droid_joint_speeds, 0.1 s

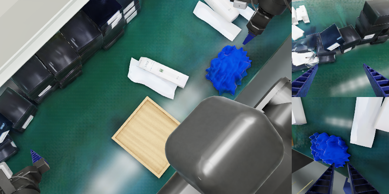R joints 2 -64 -8 -69 -92 92 -128, 192 -472 78, 0 48 -88, 17 -87 -47, 31. L joints -2 29 23 -126 47 75 101, 430 321 215, 76 -21 -62, -26 -97 1, 103. Camera 142 83 1311, 13 -14 -98, -73 -68 0

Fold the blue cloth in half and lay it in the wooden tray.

[-0.23, 0.04, 0.20, 0.45, 0.09, 0.10, -0.21, 0.69, 0.00, 0.00, 0.00, 0.00, 0.00, 0.00, 0.00, 0.00]
